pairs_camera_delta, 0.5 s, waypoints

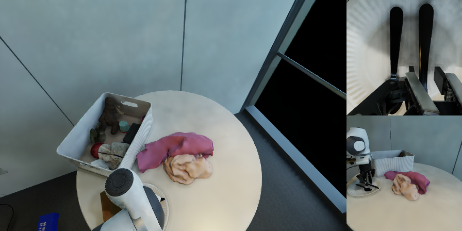R -129 371 654, 0 62 78, -38 -72 58, 33. Camera 768, 0 -63 -78

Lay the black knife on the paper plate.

position x=-8 y=-7 z=-3 rotation rx=-0.4 ry=+0.3 rz=+0.8 grip=+1
